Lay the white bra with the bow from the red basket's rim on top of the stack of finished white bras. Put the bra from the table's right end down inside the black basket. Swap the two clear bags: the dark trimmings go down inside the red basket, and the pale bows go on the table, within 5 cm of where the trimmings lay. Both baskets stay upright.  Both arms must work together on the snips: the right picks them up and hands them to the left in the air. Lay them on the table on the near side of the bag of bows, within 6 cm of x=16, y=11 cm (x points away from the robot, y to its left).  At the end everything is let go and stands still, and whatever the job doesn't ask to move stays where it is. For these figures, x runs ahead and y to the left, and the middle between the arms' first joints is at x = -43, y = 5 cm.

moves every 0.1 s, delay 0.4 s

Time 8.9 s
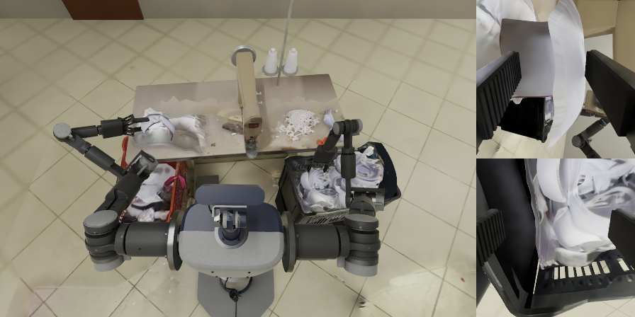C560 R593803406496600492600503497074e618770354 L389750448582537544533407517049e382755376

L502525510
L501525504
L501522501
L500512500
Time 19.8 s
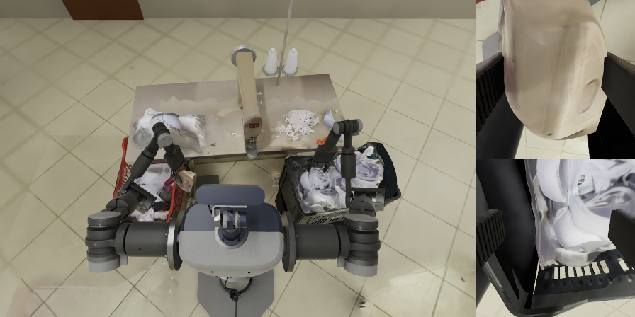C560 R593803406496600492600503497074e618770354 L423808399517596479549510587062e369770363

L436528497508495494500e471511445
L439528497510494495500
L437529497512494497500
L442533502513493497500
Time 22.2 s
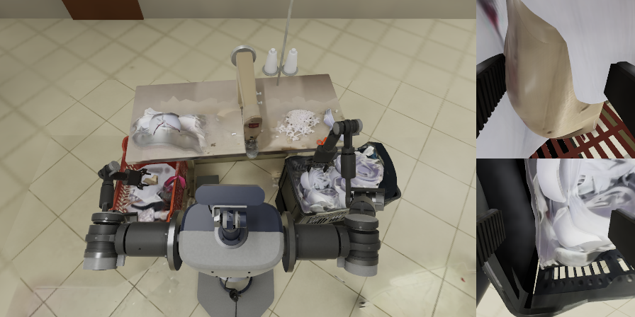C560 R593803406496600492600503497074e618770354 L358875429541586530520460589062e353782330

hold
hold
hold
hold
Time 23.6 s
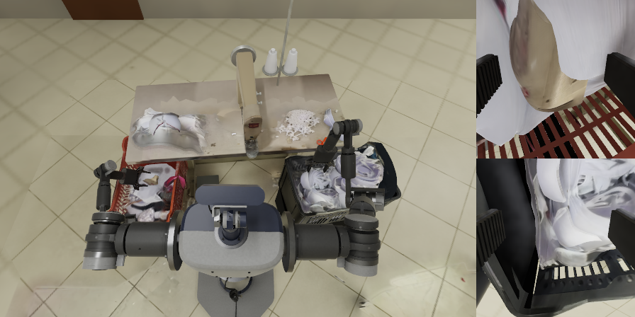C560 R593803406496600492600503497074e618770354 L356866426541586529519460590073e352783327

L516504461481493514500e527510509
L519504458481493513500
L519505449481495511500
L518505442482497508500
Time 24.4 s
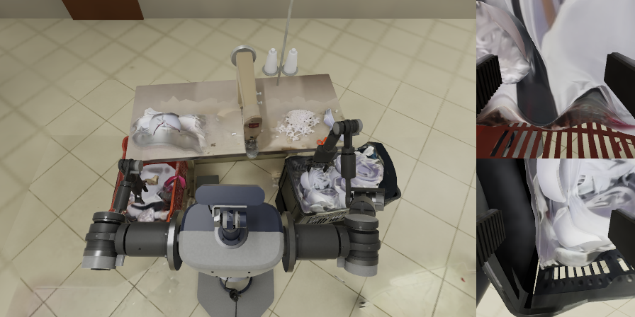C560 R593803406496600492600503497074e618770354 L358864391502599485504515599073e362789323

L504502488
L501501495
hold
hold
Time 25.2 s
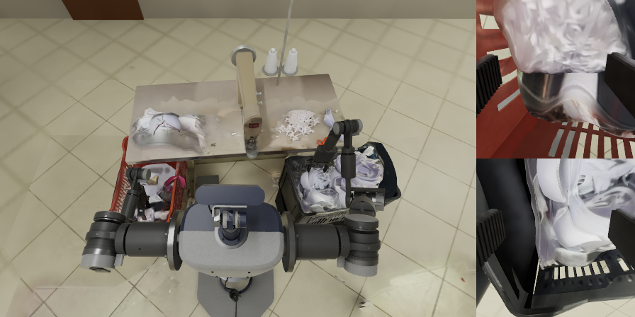C560 R593803406496600492600503497074e618770354 L363866370499595470503530595073e369793315

L520511478500500499475e522505479
L515516482500500499491e521504481
L510519484
L504519486
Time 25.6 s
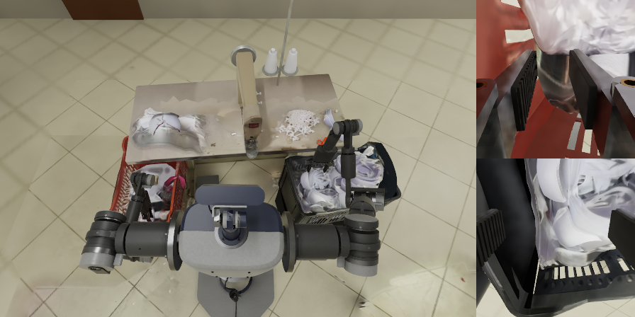C560 R593803406496600492600503497074e618770354 L370866362499595470502530595017e373794308

L500520488
L500521490
L500522493e510501496
L500522495e511501499
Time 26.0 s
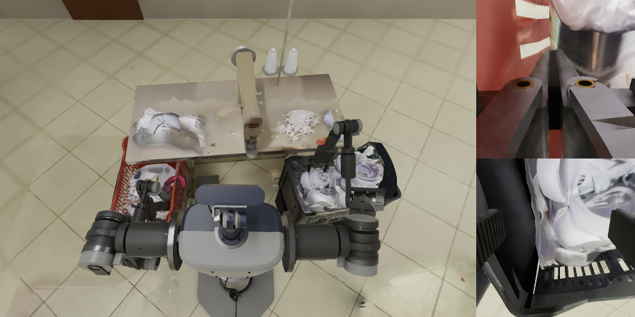C560 R593803406496600492600503497074e618770354 L376872355499595470502530595000e379796300

L502519498
L501517500
L500511508
L500505515502500500500
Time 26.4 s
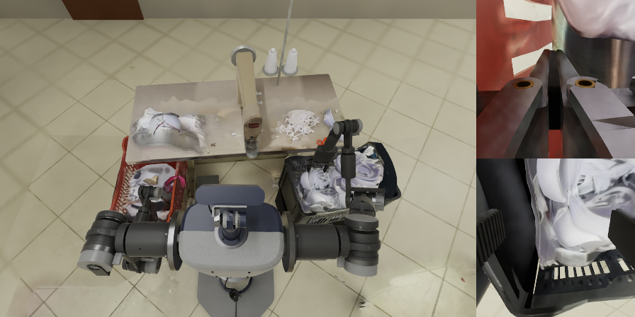C560 R593803406496600492600503497074e618770354 L375881352499595470503530595000e380796297

L500500520
L500499520502500500500
L499499515
L499498507e505500504
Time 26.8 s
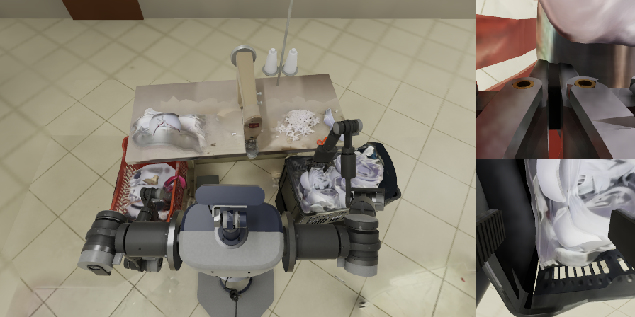C560 R593803406496600492600503497074e618770354 L376887354499595470503530595000e382796299

L500493499e507501497
L501487496
L501472499502500500500
L500460503
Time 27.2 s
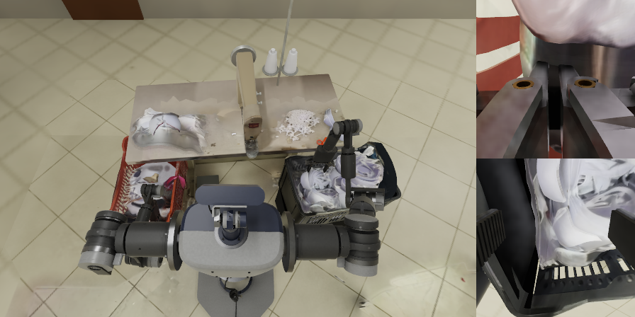C560 R593803406496600492600503497074e618770354 L376887359499596472502528596000e382796303

L500464511503500500500
L500471517503500500500
L501483513e507500511
L501492510e508500508
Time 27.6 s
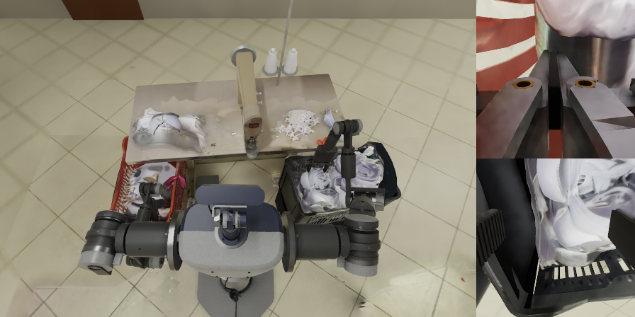C560 R593803406496600492600503497074e618770354 L376879359499596473503527596000e383796302

L502497504
L500499502
hold
hold
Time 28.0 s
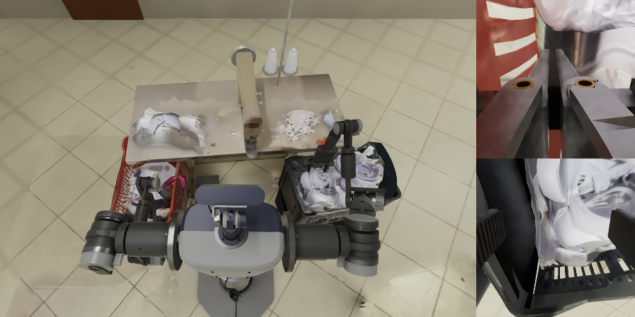C560 R593803406496600492600503497074e618770354 L376869364499597476503524597000e385796304

L492499517504500500540
L484498535507500500540
L473498552508500500540
L465499563509500500540
L469503560511500501535e491494530
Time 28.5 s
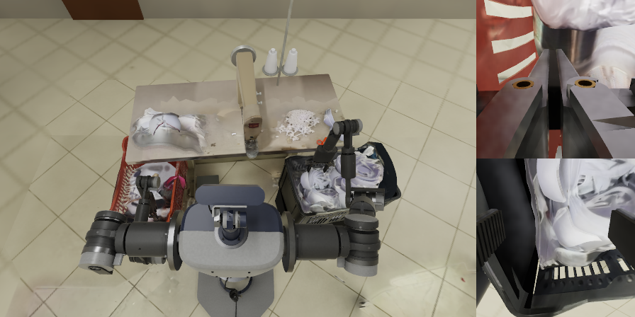C560 R593803406496600492600503497074e618770354 L376868365499597477503523597003e385796307

L477507553513500501524e499496517
L491517532507499500509
L497525513
L500528505
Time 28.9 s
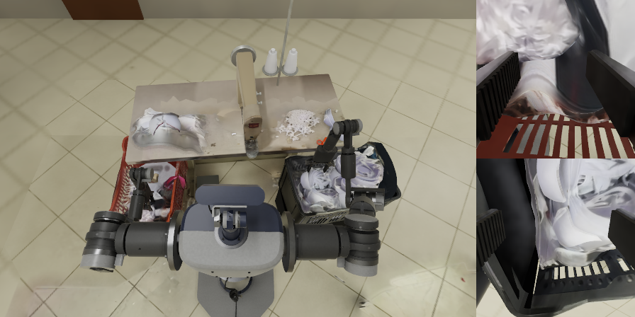C560 R593803406496600492600503497074e618770354 L366868387500599489503511599058e380794316

L500529501
L500522497
L500515495
L500509483498500500500
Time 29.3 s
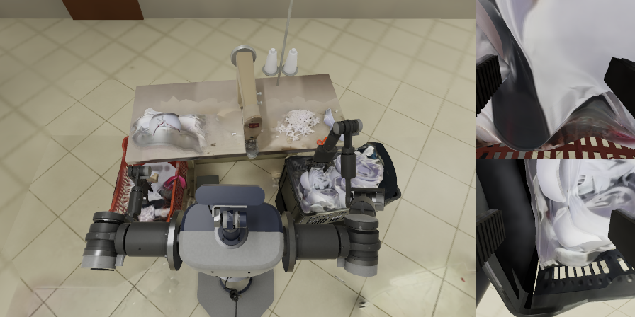C560 R593803406496600492600503497074e618770354 L361876399499600498503502600073e379793321

L500505470495500500500
L499503466496500500500
L499501467
L500501476
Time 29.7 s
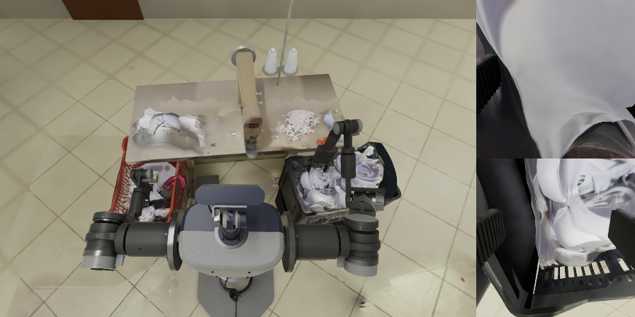C560 R593803406496600492600503497074e618770354 L361884398499600498502502600073e379793320

L501501486e508502489
L500494494499500500500e507501500
L501488498498499499500
L501481500500500500500
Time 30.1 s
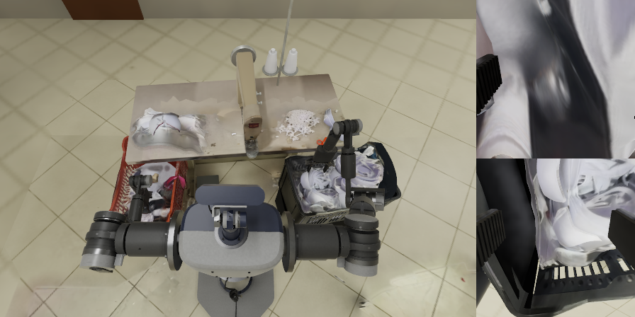C560 R593803406496600492600503497074e618770354 L361885386499600494503506600073e380795313

L500476500
L500477497499500500500
L500478496497500500500
L500479494495500500500
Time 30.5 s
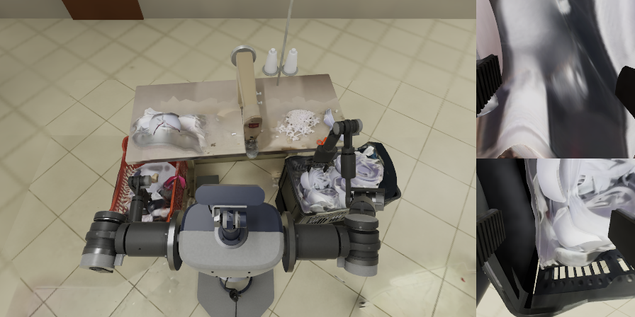C560 R593803406496600492600503497074e618770354 L361881384499600493503507600073e381795311

L500480492493500500500e505498516
L499480490493499500500e506498515
L501480488493499499500
L500481488494500500500
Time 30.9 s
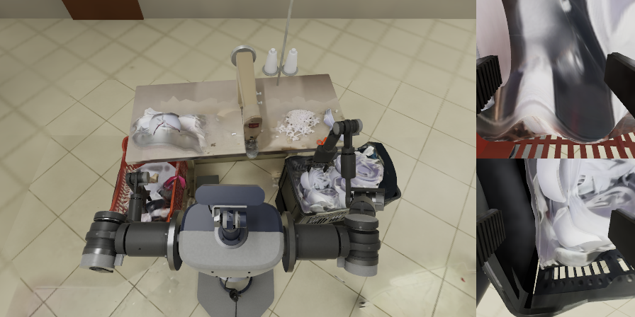C560 R593803406496600492600503497074e618770354 L362872383500600491504509599073e382795313

L499482489494500500500
L500493486494500500500
L499503484495500500500
L500504489e506501497
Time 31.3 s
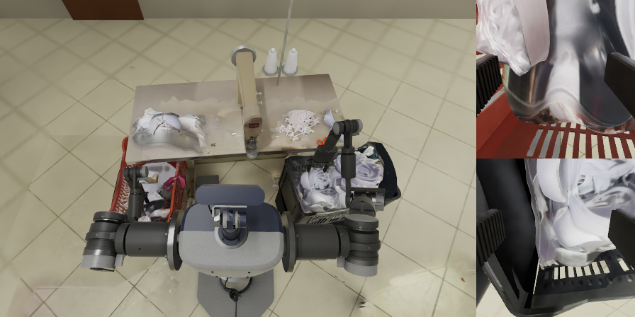C560 R593803406496600492600503497074e618770354 L361864376500598479502521598073e383794317

L500502496e507501499
hold
hold
hold
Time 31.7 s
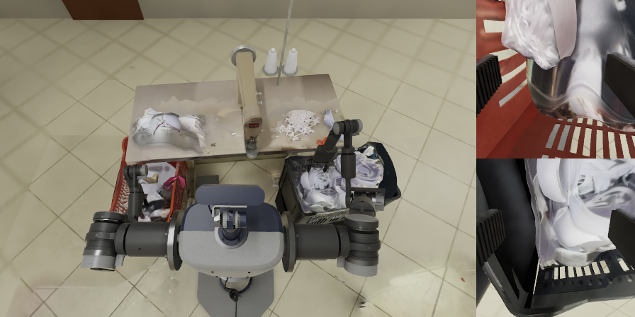C560 R593803406496600492600503497074e618770354 L361862371500596472502528596073e383794319

hold
L496504499
L492509498498500500500
L489518496496500501500
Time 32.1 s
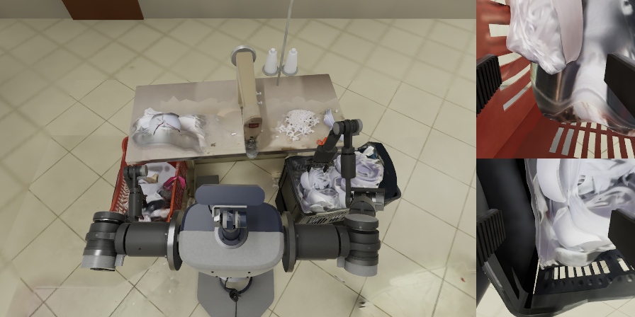C560 R593803406496600492600503497074e618770354 L361862370499596471502529596073e384794318

L486525496496500501500
L489528491494500500500
L493529488493500500500
L497525486494500500500
L499521485494500500500
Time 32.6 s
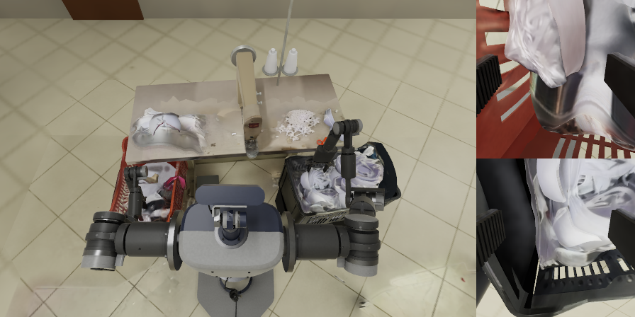C560 R593803406496600492600503497074e618770354 L358868369499595468502532595073e382794319

L499515486497500500500
L499509488
L499504490
L500500492
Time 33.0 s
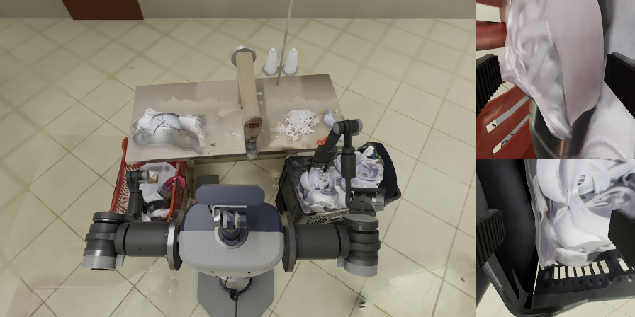C560 R593803406496600492600503497074e618770354 L356879364499591459502541591073e380793321

L500497493
L500496493501500500500
L499498496e506502493
L500500498
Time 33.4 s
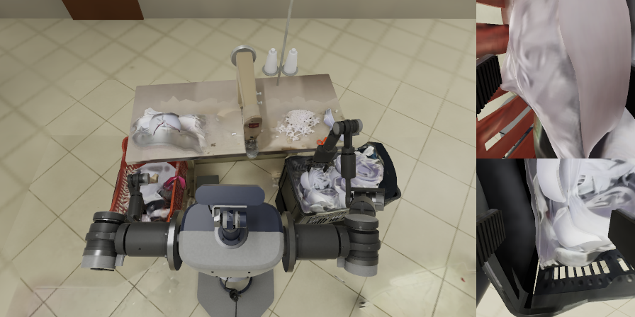C560 R593803406496600492600503497074e618770354 L355882360499591459502541591073e380794319

hold
hold
hold
hold
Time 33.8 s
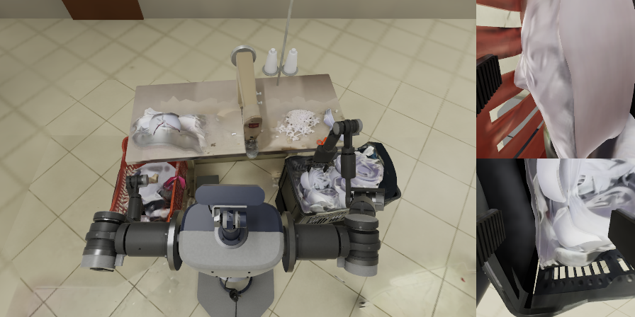C560 R593803406496600492600503497074e618770354 L355881358499591460503540591073e380794316

L500500500500500500495
L500500499500500500495
L500500500500500500495
L500500500500500500494
L500500500500500500494
L500500500500500500494
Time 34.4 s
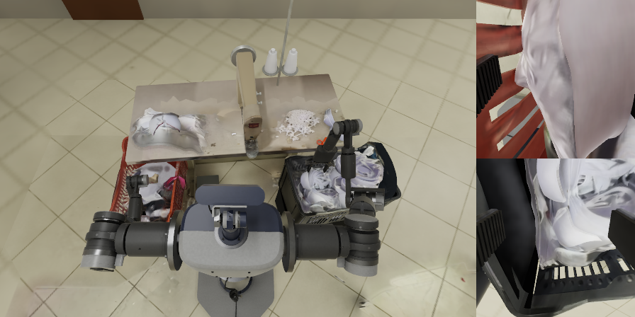C560 R593803406496600492600503497074e618770354 L355881358499591460503540591071e381794316

L500500500500500500494
L500500500500500500494
L500500499500500500494
L500500500500500500494
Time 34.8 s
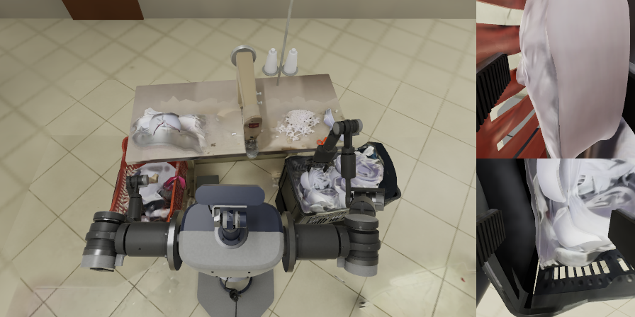C560 R593803406496600492600503497074e618770354 L355881358499591460502540591063e381794316

L500500500500500500494
L500500500500500500494
L500500500500500500494
L500500500500500500494
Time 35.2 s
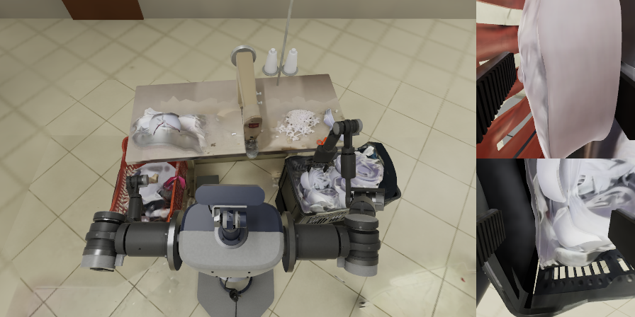C560 R593803406496600492600503497074e618770354 L355881358499591460502540591055e381794316

L500500500500500500494
L500500500500500500494
L500500500500500500494
L499500500500500500494
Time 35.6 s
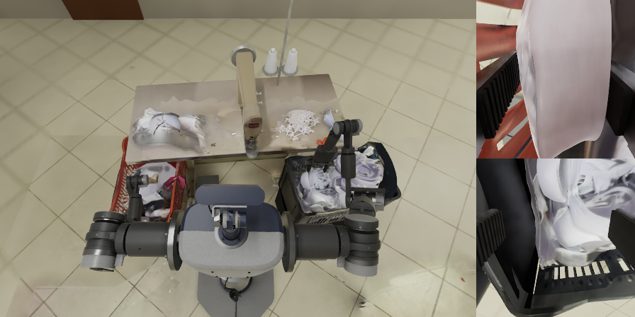C560 R593803406496600492600503497074e618770354 L355881358499591460502540591046e381794316

L500500500500500500494
L500500500501500500495
L500500500500500500494
L500501499500500500494
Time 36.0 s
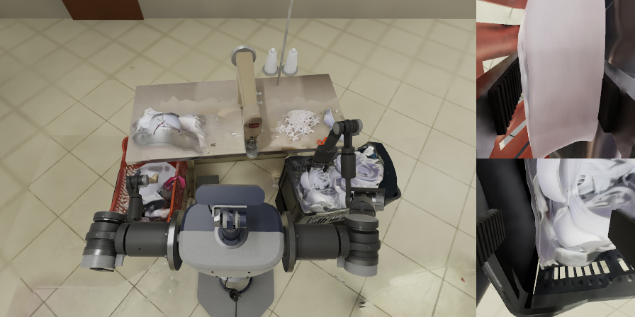C560 R593803406496600492600503497074e618770354 L355881358499591459502541591039e381794316

L500500500500500500495
L500500500500500500494
L500500501500500500495
L500500500500500500495
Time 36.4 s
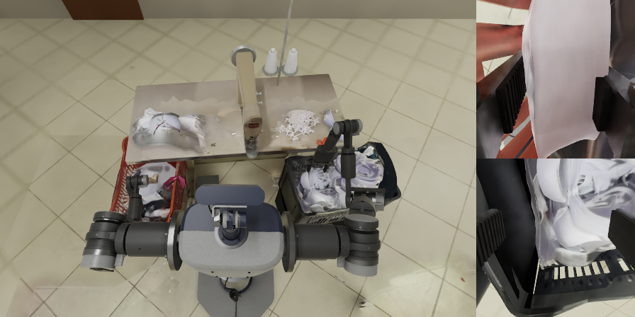C560 R593803406496600492600503497074e618770354 L355881358499591459502541591034e381794316

L500500500500500500507
hold
hold
hold
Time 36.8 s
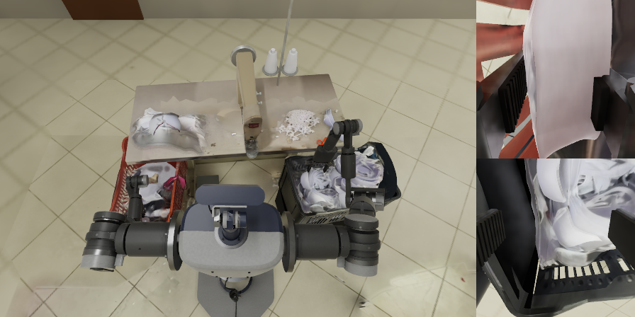C560 R593803406496600492600503497074e618770354 L355881358499591459502541591033e381794316

L500490503
L500480505
L500472510501501500500
L501468511502501499500
L502466513504503497500
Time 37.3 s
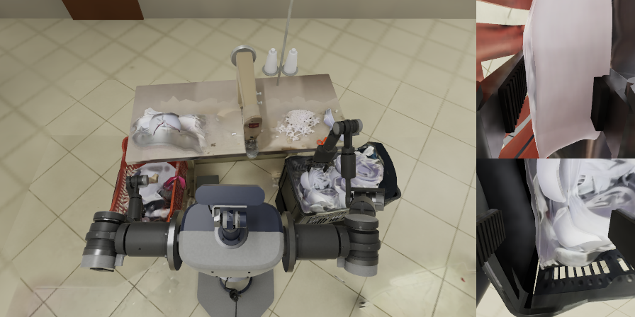C560 R593803406496600492600503497074e618770354 L355880358499591459502541591033e381794316

L503467513505506495500
L505463515508511490500
L507458518512514486500
L509454520513517483500e496496511
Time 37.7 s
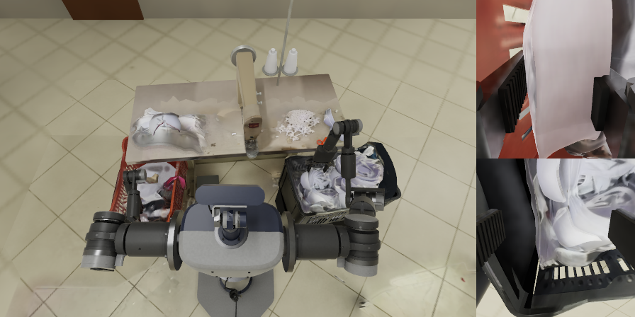C560 R593803406496600492600503497074e618770354 L355869361499592460505540592033e381794318

L512451521513520480500e495493522
L521450526512522479500
L525451527511523480500
L534456528510525483500
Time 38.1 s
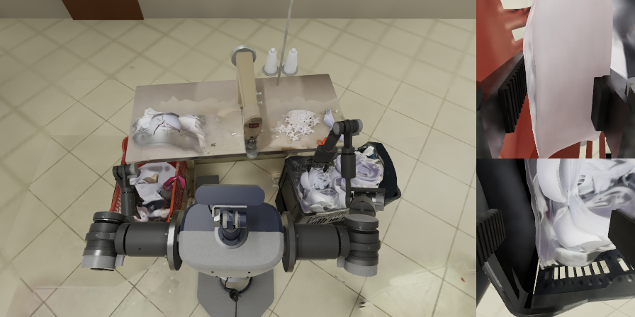C560 R593803406496600492600503497074e618770354 L360853367510595471528525593033e379793320

L541460529509526487500
L548465529507526491500e523488539
L553469529506526494500e530487538
L558470529507525496500
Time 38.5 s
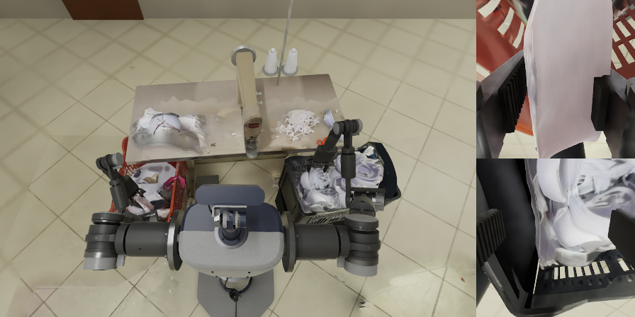C560 R593803406496600492600503497074e618770354 L370833375531593478562498579033e377790331

L557471527508525497500
L556471526509526497500
L555469526510526497500
L554466524512526497500
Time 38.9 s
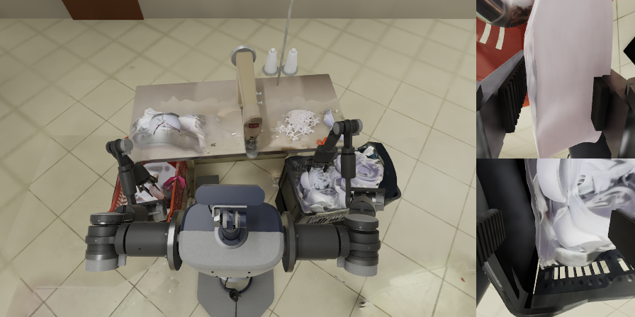C560 R593803406496600492600503497074e618770354 L389819386533591474585483550033e384785345

L554464523513527497500
L552462522514527497500e510478527
L551460521514527497500e504476529
L546458520516528497500
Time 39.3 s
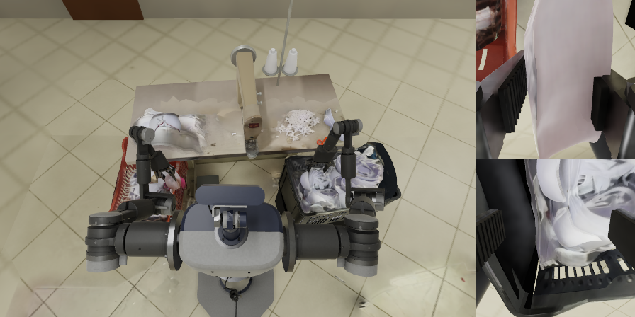C560 R593803406496600492600503497074e618770354 L411807396527593475596475512033e394778356

L546456519517528496500
L546456521518527496500
L545457523519527496500e494466529
L541463529522526499500e484466528
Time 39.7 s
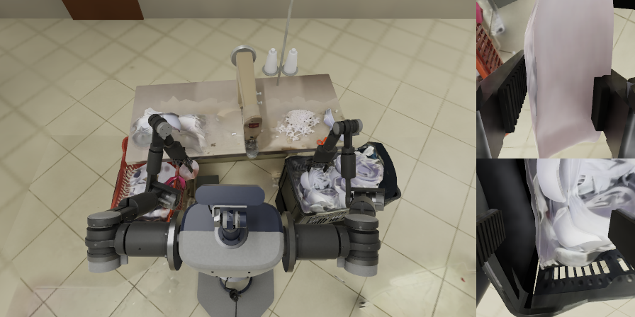C560 R593803406496600492600503497074e618770354 L433791404523596484591473468033e400770366

L532471535524524502500
L530479540525522504500
L527485544527521506500
L522493550526519510500e483477514
